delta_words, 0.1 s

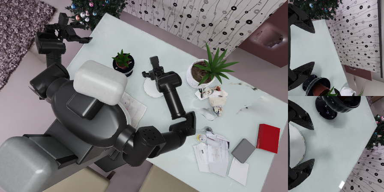R 48 1150 463, -20 80 56, 95 1 32, 92. L -350 966 646, 68 59 44, 53 2 -84, 92. Camera 1199, 0 97 22, 100 0 0

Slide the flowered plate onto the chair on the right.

R right 2 down 9 near 3 tipnear 1 tipright 1
